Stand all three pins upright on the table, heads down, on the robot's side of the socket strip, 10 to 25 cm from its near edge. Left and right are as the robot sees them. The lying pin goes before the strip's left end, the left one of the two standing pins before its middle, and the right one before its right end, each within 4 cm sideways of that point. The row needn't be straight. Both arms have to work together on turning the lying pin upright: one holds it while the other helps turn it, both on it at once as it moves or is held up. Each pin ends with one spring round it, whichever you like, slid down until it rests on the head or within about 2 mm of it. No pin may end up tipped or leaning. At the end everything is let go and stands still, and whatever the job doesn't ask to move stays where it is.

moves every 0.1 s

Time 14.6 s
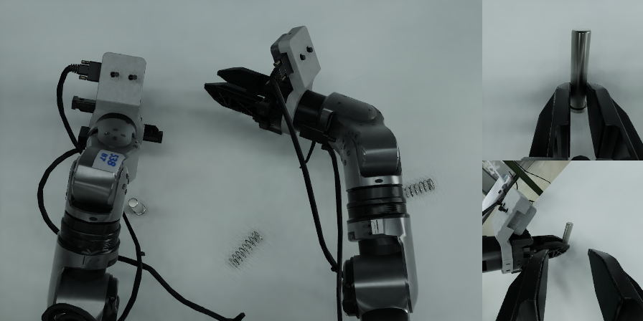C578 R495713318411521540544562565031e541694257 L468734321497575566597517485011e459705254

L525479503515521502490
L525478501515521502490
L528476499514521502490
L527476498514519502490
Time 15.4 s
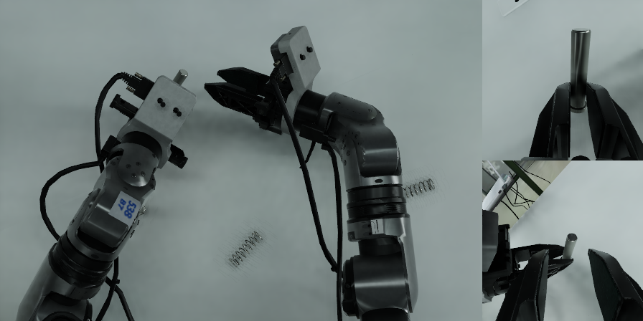C578 R495713318411521540544562565031e541694257 L482726318522562576584528453011e452706250

L508483503508504499490
L506485503507503499490
L502487503505501499490
L501487503505501499490
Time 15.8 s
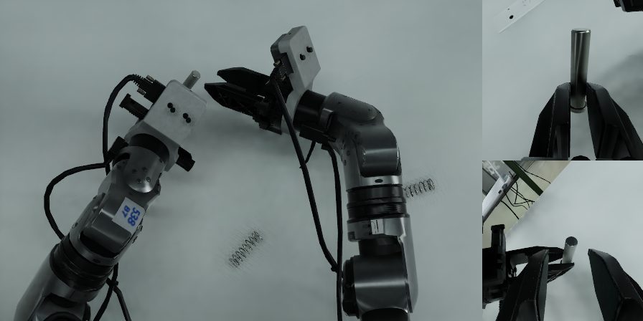C578 R495713318411521540544562565031e541694257 L486724317526559576581530450011e452706250

L501487504505500499490
L502487504505501500490
L502486505506501500490
L501486505506500499490
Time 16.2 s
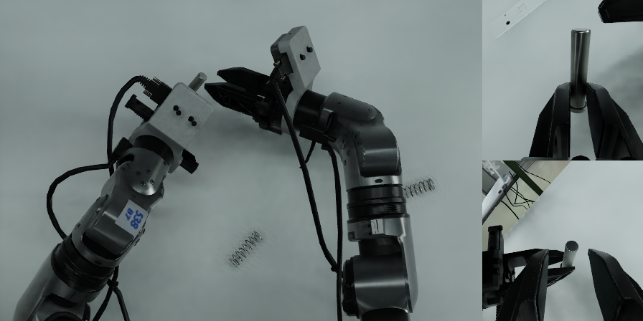C578 R495713318411521540544562565031e541694257 L487724317528558576579531447011e452706250

L498487506505499499490
L496488506505498499490
L496489506504498499490
L495489506504498499490
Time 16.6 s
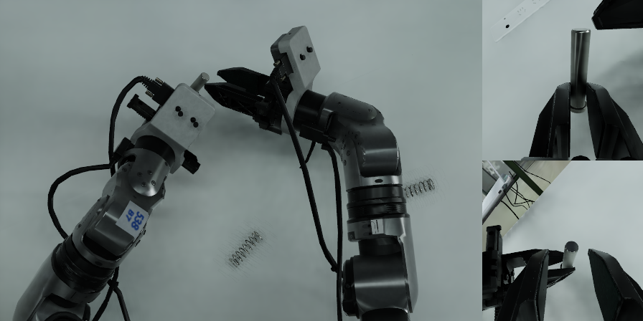C578 R495713318411521540544562565031e541694257 L488723317529557577579531447011e451706250

L495489506504498499490
L495490506504498499490
L497493504503498500490
L498496502
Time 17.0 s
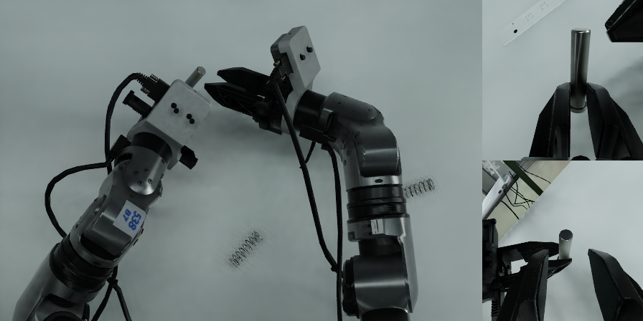C578 R495713318411521540544562565031e541694257 L487721318528555579580532449011e451706251

L499498501
hold
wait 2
R495501502
R490502503
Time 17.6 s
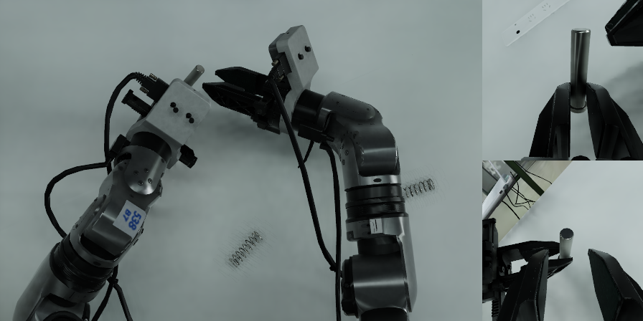C578 R494712318410521539543562566031e540694257 L487721318527554579580533450011e452706251

R488504505
R491506504
R493506504
R496505502
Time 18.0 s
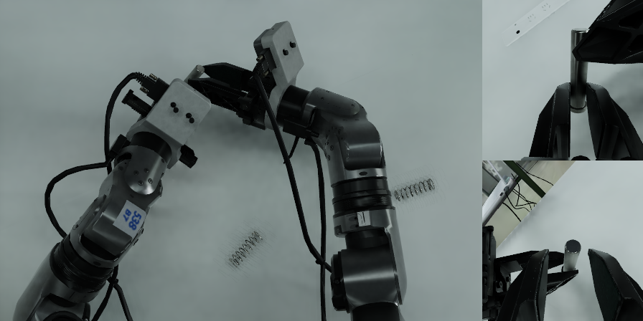C578 R490713319410520539543562566031e538693259 L487721318527554579580533450011e452706251

R496505503
R495505503
R494505503
R496505502
